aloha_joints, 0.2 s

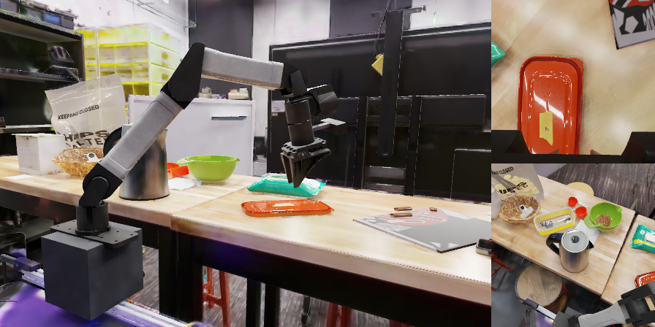R joints -48 130 123 -67 -6 3, 325 -331 93, 25 -14 -96, -75 -65 -11, 36. Camera -469 -600 252, 88 45 -14, 46 -89 2
[-0.836, 2.270, 2.144, -1.172, -0.100, 0.050, 0.48]

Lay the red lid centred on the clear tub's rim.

[-0.862, 2.357, 2.178, -1.208, -0.125, 0.058, 0.49]
